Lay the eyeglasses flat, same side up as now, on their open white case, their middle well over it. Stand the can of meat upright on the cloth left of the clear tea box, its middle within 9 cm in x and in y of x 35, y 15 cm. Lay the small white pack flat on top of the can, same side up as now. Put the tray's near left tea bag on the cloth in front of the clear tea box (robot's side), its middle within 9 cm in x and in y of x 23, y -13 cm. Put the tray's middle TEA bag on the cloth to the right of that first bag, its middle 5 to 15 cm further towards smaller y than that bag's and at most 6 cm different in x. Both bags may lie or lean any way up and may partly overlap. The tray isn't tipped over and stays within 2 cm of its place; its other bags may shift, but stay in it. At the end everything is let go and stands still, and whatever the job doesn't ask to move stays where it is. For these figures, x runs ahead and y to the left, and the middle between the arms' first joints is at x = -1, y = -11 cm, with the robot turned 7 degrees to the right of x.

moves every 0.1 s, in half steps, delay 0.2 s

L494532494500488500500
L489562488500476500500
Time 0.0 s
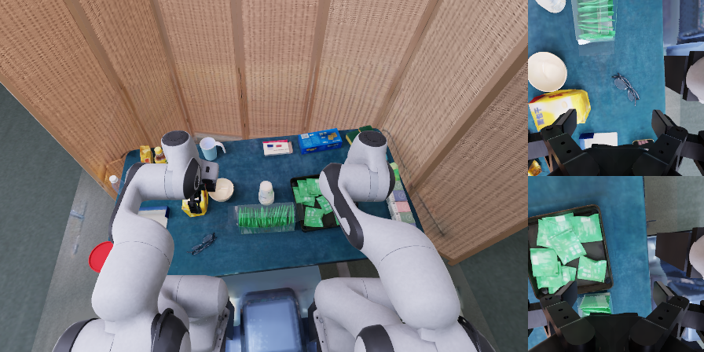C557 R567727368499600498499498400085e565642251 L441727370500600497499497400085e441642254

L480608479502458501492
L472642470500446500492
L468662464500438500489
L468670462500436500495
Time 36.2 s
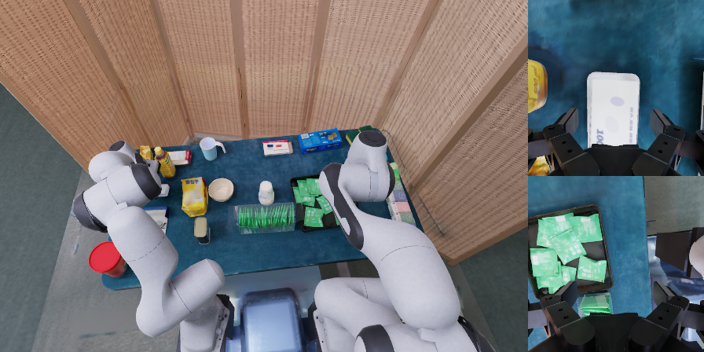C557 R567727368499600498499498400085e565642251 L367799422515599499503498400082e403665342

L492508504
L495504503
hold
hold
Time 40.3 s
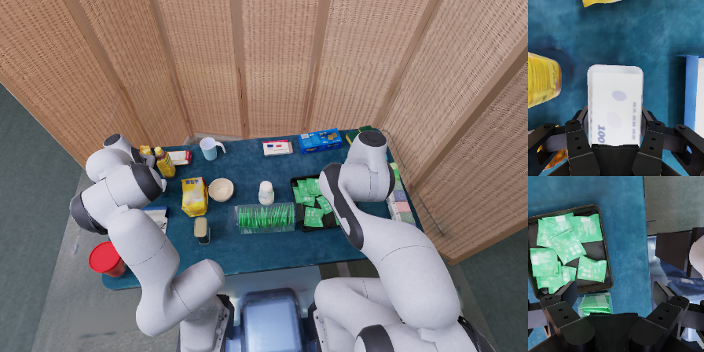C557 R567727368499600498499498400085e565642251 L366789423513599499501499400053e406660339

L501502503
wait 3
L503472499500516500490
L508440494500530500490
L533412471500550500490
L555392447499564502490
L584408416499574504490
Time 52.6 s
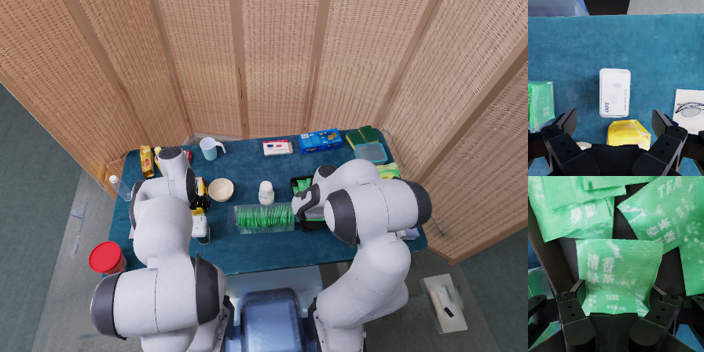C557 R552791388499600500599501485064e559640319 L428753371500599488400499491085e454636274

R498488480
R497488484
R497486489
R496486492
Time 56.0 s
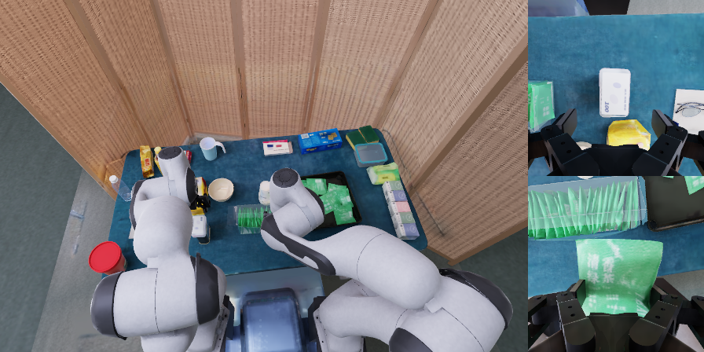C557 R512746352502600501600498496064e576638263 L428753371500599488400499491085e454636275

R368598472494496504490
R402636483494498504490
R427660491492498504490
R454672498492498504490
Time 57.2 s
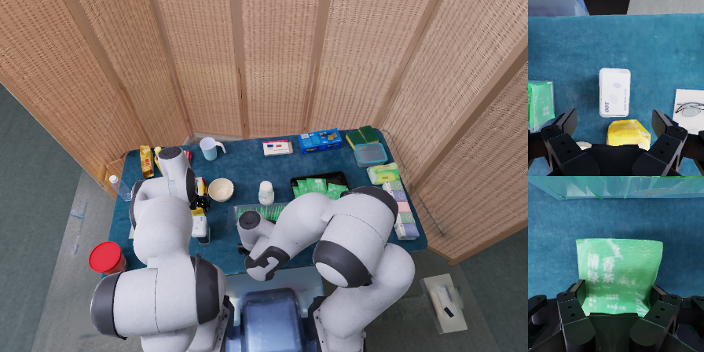C557 R489791342503600500600497504064e545638305 L428753371500599488400499491085e454636275

R482558511
R480544508
R481530506
R480516508
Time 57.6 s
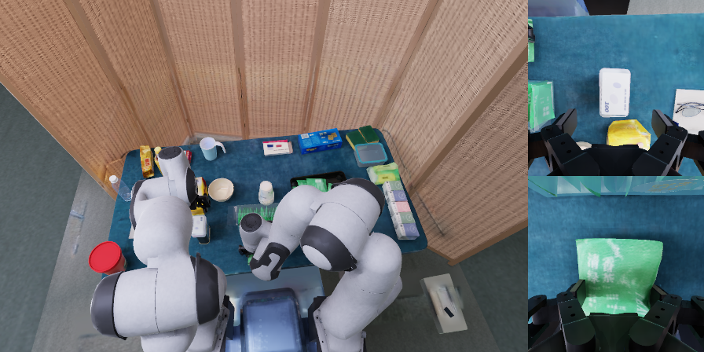C557 R489799343502600500600498503063e541642313 L428753371500599488400499491085e454636275

R482508509
R482504509
R484504510
R487504506
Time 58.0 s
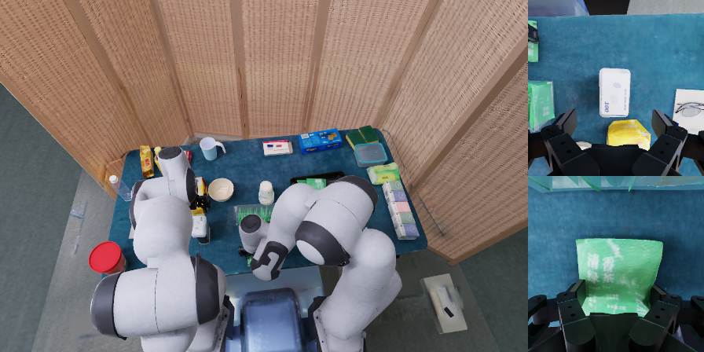C557 R488801343502600499600498503063e538643315 L428753371500599488400499491085e454636275

R492504504
R495504503
hold
hold
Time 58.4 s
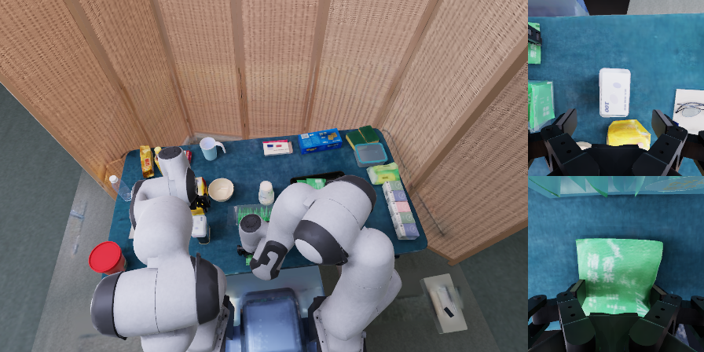C557 R487801344500600500600500503063e538644316 L428753371500599488400499491085e454636275

hold
hold
hold
R503498499500500500522
R503496499500500500522
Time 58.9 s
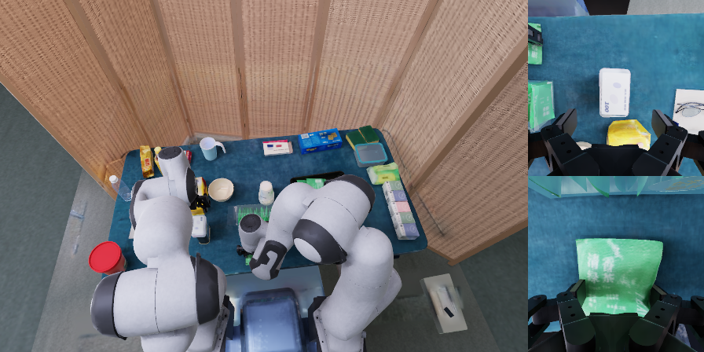C557 R486802344500600499600500503063e537644317 L428753371500599488400499491085e454636275

R503496499500500500522
R503496499500500500515
R503496499500500500506
R503496499
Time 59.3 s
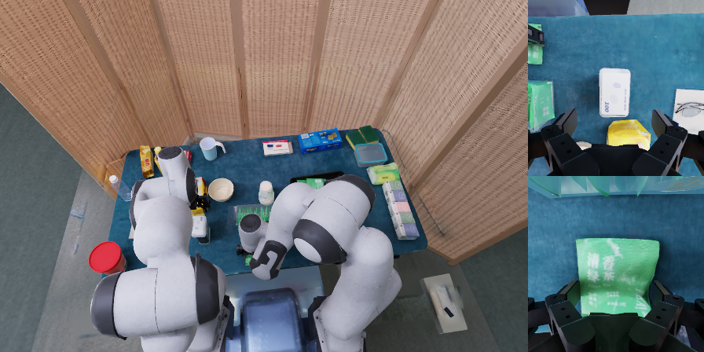C557 R486802344500600499600500503082e537644317 L428753371500599488400499491085e454636275

R503496499
R503496499
R503496499
R503496499
R503496499
R503496499
R503498499
R504498499
R504500499
hold
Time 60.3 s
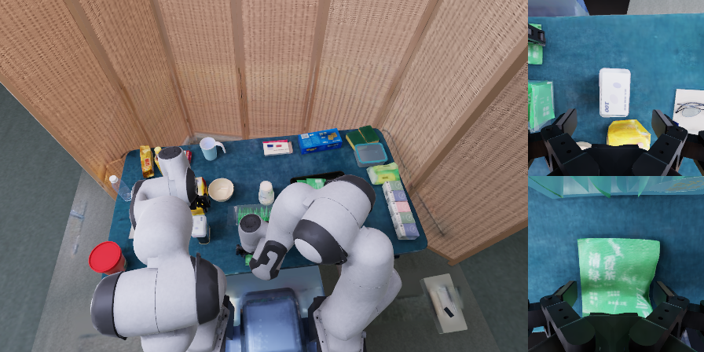C557 R486801344499600500600501503085e538644316 L428753371500599488400499491085e454636275

hold
hold
hold
hold
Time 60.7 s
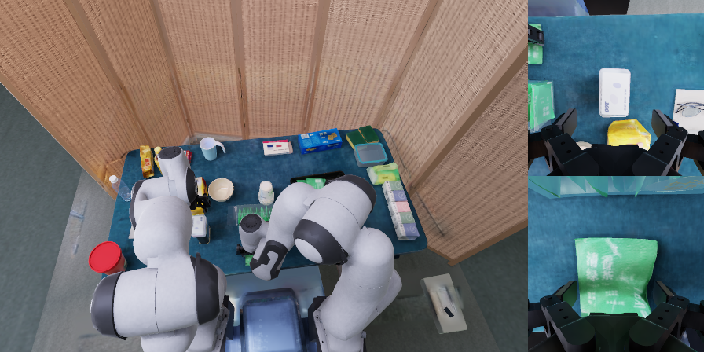C557 R487801344500600500600500503085e538644316 L428753371500599488400499491085e454636275

R500482500
R500466500
R502446501
R504434501
R508406502501494496500
R510384501502492494500
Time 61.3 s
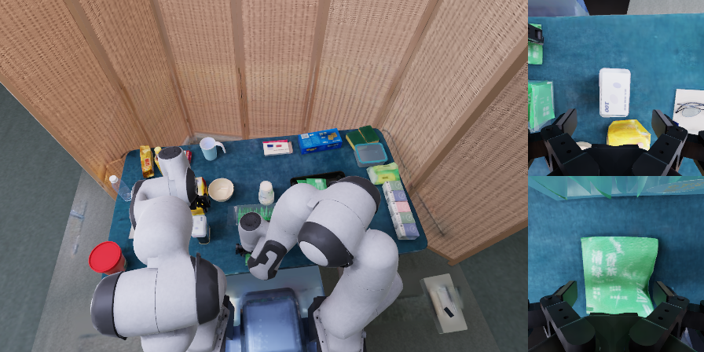C557 R486798344499600499600501502085e541642313 L428753371500599488400499491085e454636275

R521360507504490493500
R532342511505488491500
R558344521505486491500
R581350530505486491500
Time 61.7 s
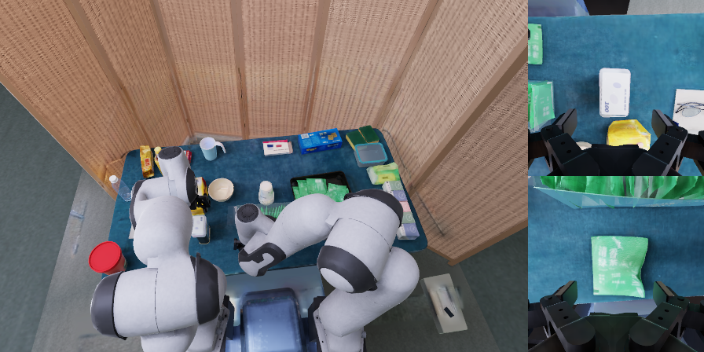C557 R486783345501600498600499504085e549636299 L428753371500599488400499491085e454636275

R606378543505486491500
R626404552504486493500
R643436559502486492500
R650458562502486492500
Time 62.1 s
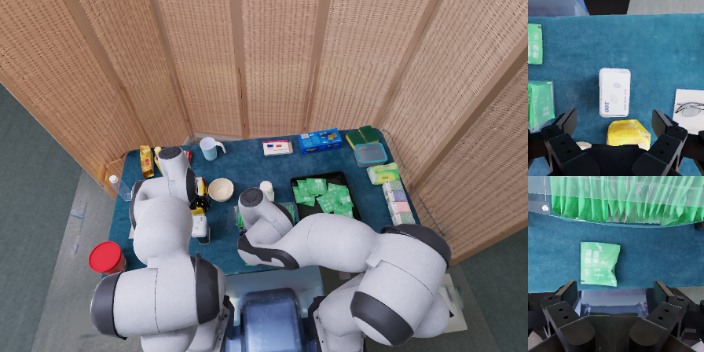C557 R496762350506600501599494510085e561634279 L428753371500599488400499491085e454636275

R653470567503484490500
R650474570501484490500
R644474574502484488500
R640472579502484488500
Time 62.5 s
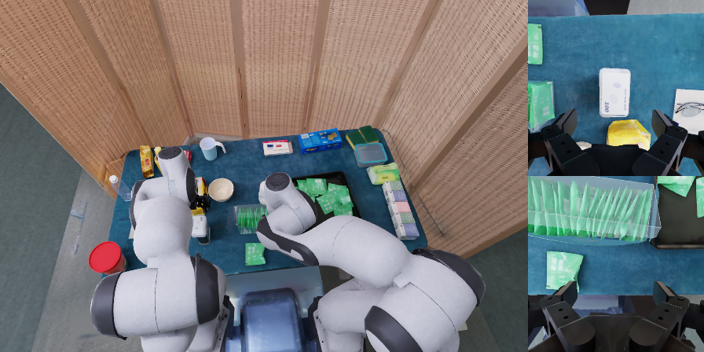C557 R517755359508600502598491516085e568635270 L428753371500599488400499491085e454636275

R636472586502484488500
R632472593501484490500
R623470605501484490500
R617470618499486489500
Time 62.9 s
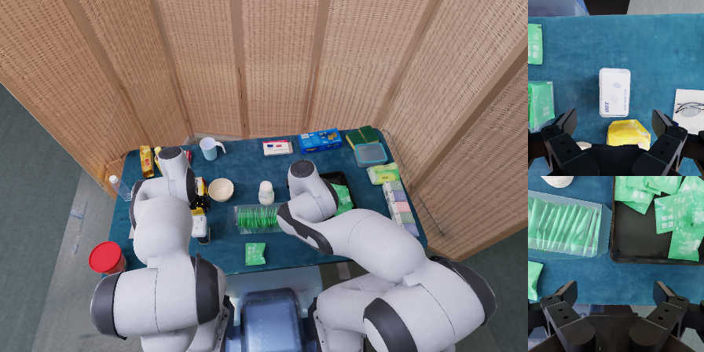C557 R538752370512599505597487522085e569636269 L428753371500599488400499491085e454636275

R608484632499486489500
R601498642498486487500
R591540641498484487500
R582578636498484487500
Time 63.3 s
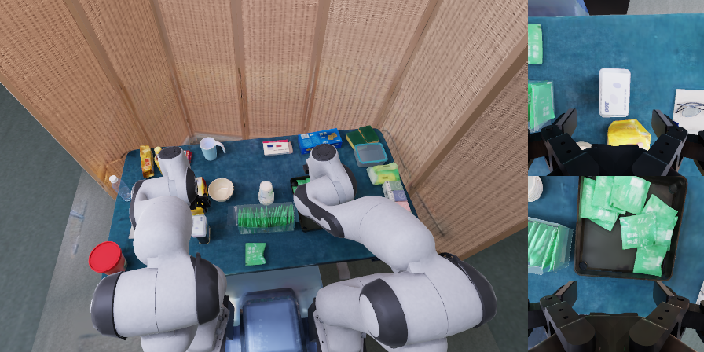C557 R555747384515599508595483527085e568635274 L428753371500599488400499491085e454636275

R561624610498484487500
R544656586498484487500
R525670559497484489500
R514674542499486489500
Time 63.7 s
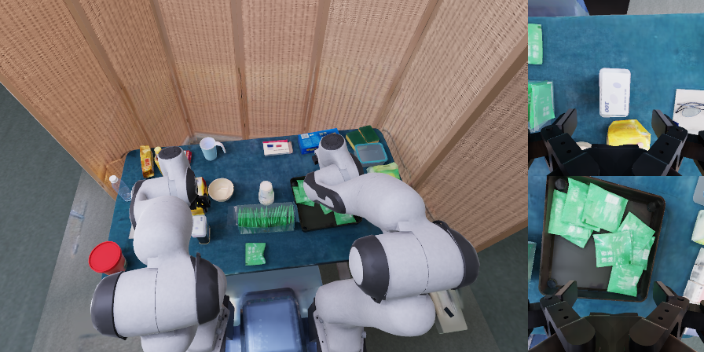C557 R567755399520598509592478533085e566634292 L428753371500599488400499491085e454636275

R506648533501490492500
R505624531502492492500
R505578531504496495500
R507544532504498495500
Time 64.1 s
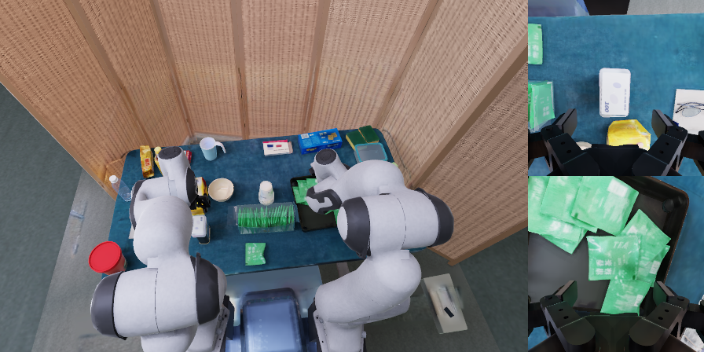C557 R568777401523597509588475540085e564637311 L428753371500599488400499491085e454636275

R505520529
R503510528
R503508524
R504510520
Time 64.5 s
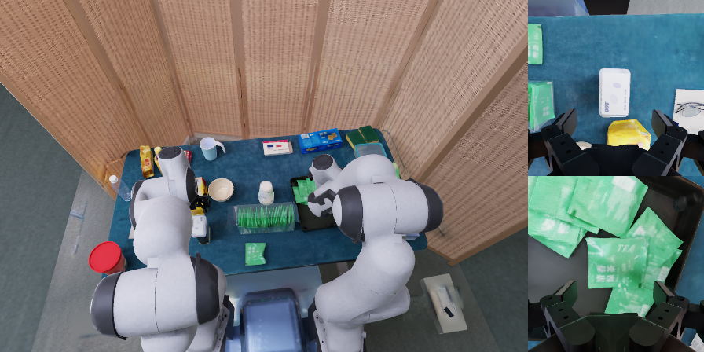C557 R569784402524597509588474541085e564640319 L428753371500599488400499491085e454636275

R503512518
R500512513
R498508508
R497504503
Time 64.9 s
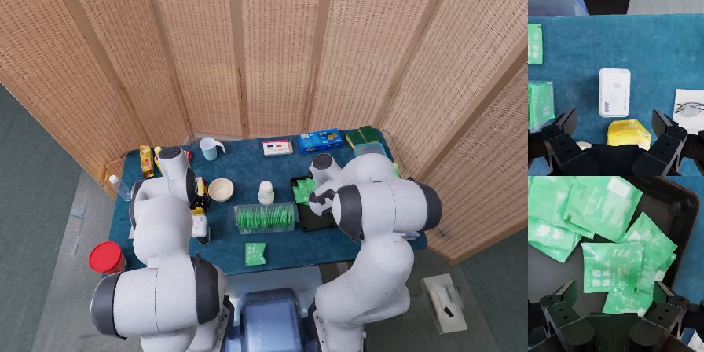C557 R569784404525596511587473540085e564640320 L428753371500599488400499491085e454636275

hold
hold
R501496498
R501496496
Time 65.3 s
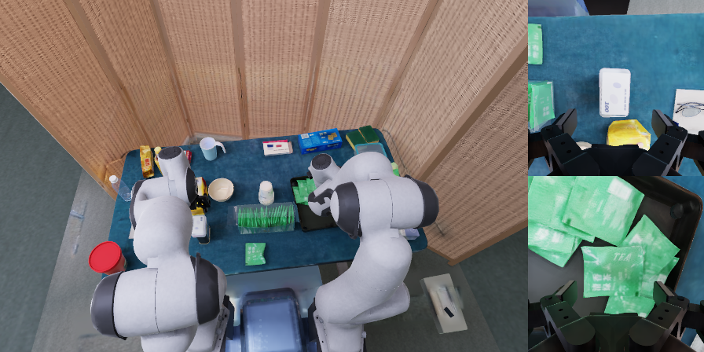C557 R569785405525596511587472540085e563641322 L428753371500599488400499491085e454636275

R501496496
R501496496
R501496496
R501496496
R501496498
R503520499499502502500
R503542499499506502500
R503564499
R503578499
R500580500
R498572506
R499560510
